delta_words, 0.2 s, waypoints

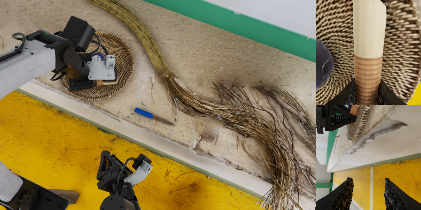R -132 702 94, -41 33 85, 38 91 -17, 36. L -202 714 324, 9 99 13, 12 12 -99, 23. Camera 749, 0 94 33, 100 0 0

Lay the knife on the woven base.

R right 0 tipaway 0 open 1 L right 3 up 2 away 2 tipaway 1 cw 1 tipright 2 close 23
